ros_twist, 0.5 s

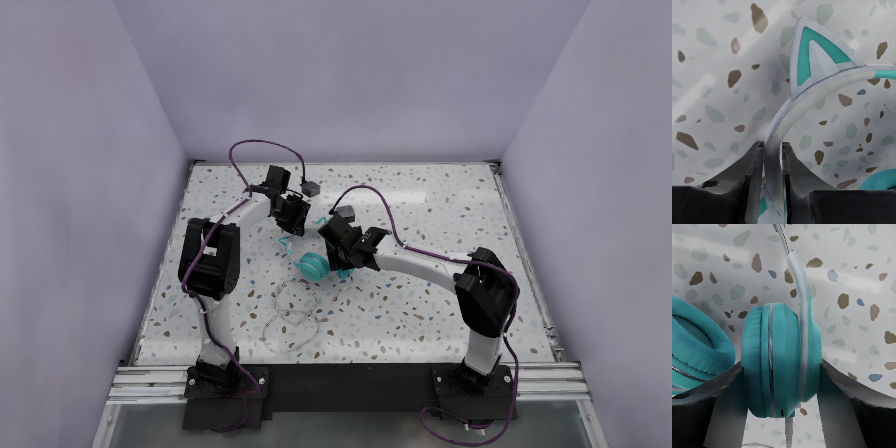R 299 8 103, 56 13 -82, 22 -97 0, 50. L 421 141 63, 27 -46 -84, -68 -71 17, 13. Camera -152 42 965, 55 -1 -83, -1 -100 0

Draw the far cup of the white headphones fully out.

right_twist: {linear: {x: 0.030, y: 0.045, z: 0.011}, angular: {x: 0.17, y: -0.11, z: 0.01}}
right_gripper: {position: 0.011}
left_twist: {linear: {x: -0.040, y: -0.036, z: -0.006}, angular: {x: -0.09, y: 0.11, z: -0.12}}
left_gripper: {position: 0.000}
